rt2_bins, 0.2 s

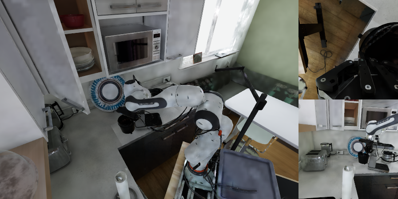R 508 -9 434, -1 3 -100, 100 -5 -1, 4. Camera 72 612 1208, 35 -72 -60, -90 -44 0

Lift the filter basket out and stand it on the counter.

0 145 131 112 128 129 117 255
